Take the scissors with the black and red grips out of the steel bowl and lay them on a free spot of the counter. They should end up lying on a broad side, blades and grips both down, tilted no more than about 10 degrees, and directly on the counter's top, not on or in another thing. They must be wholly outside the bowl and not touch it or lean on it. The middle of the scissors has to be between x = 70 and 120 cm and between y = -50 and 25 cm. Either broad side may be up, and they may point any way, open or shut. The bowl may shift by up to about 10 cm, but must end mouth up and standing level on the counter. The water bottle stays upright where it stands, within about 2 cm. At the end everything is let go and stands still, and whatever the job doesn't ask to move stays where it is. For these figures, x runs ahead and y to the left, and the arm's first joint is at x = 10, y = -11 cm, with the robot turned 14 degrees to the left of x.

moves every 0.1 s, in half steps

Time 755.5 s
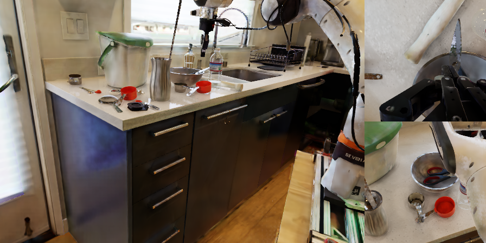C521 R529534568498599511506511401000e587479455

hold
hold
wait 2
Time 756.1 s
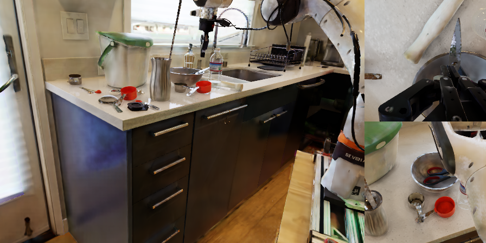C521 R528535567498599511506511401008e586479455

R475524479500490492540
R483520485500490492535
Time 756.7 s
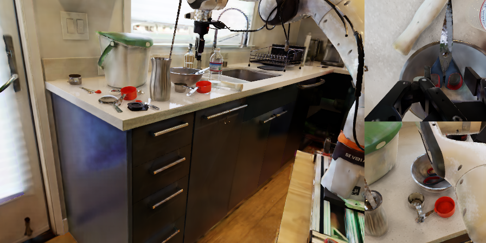C521 R523538563500600509510509401047e584479453

R498518499503490488500
R498518499503488488500
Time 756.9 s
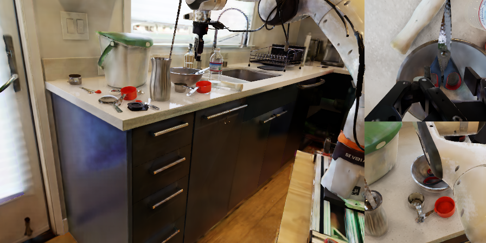C521 R522539562500600509511509401047e583479453

R498518501503488490500
R503516505503490490500
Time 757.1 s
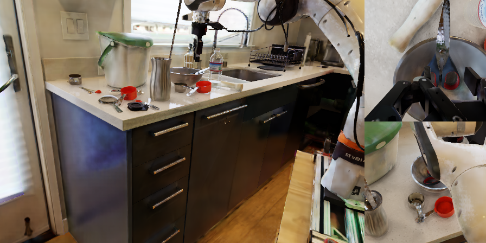C521 R521540561501600509512508401047e583479453

R506512508502492492500
R510508511502492492500
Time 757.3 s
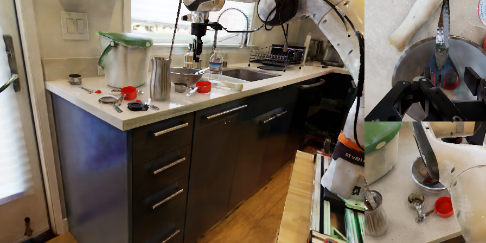C521 R521540561502600509513508401047e582479453

R509506513504494493500
R509506513504494493500
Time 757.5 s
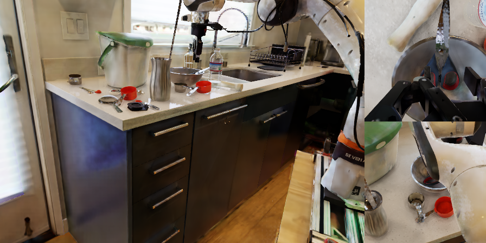C521 R521540561502600509513508401047e582479453

R509506513504494493500
R506506510502494494500
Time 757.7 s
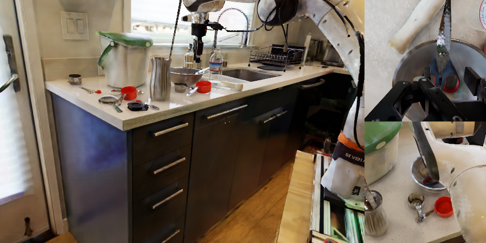C521 R522541561504600509515509401047e582480453

R502504509
R498500506
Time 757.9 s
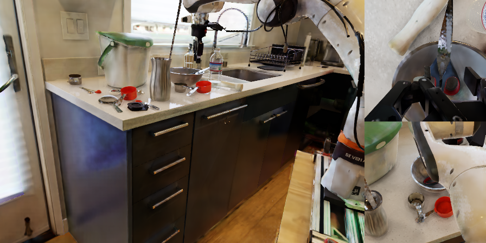C521 R522541562504599510516509402047e582480453

R499498504
R499496502
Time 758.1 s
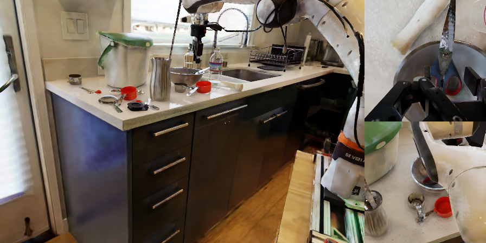C521 R522542562505599510517510402047e582481453

R502496501
hold
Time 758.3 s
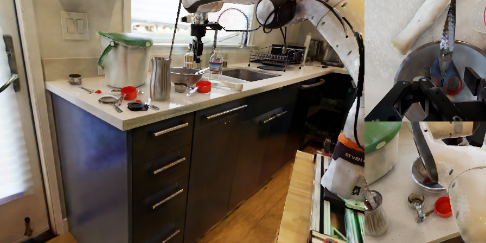C521 R522541562505599510517509402047e582482454

hold
hold
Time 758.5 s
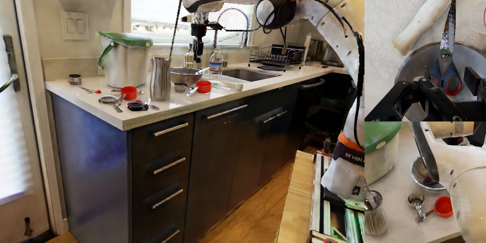C521 R522541562505599510516509402047e582482454

hold
hold
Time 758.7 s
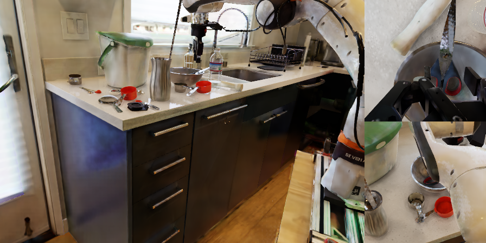C521 R522541562505599510516509402047e582482454

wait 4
R502524499502500494500
R506548500501500488500
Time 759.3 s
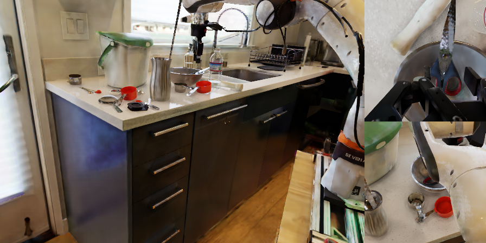C521 R522542562505599510517509402047e582483454

R509564498500500484500
R506568500500500484500
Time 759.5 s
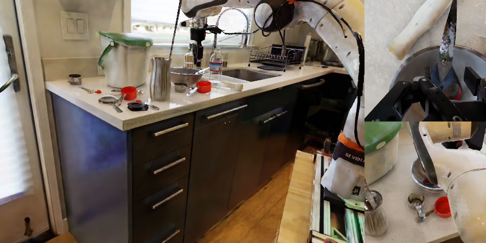C521 R523547562509599509518507402047e581484455

R504552501501500488500
R501538502502502492500e490514499
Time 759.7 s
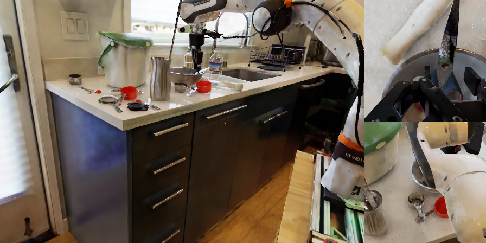C521 R524552562512599508519505402047e580487455

R501526504503502495500
R501520504
